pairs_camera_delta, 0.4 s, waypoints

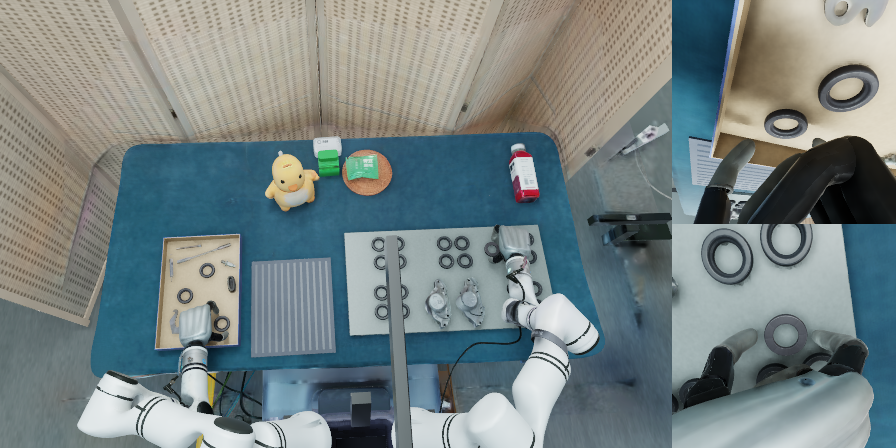R 457 73 1386, -10 33 94, 22 -91 35, 54, tips 24 92 124, 19 136 143, -2 80 88, -16 86 79, -35 85 78. L -316 269 1296, 45 10 89, -46 -83 32, 54, tips -8 84 128, 4 128 154, 10 74 84, 22 85 73, 39 88 65. Camera 1342, 0 -36 -93

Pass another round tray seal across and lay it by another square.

R: position x=+0 y=-7 z=-19 rotation rx=+0.1 ry=+0.0 rz=+0.0 grip=+6 thumb thumb_x=+0 thumb_y=+1 thumb_z=-1 index index_x=+0 index_y=-1 index_z=+0 | L: position x=+1 y=+4 z=+13 rotation rx=+0.1 ry=+0.0 rz=+0.1 grip=+7 thumb thumb_x=+0 thumb_y=+1 thumb_z=-1 index index_x=+0 index_y=-1 index_z=+0
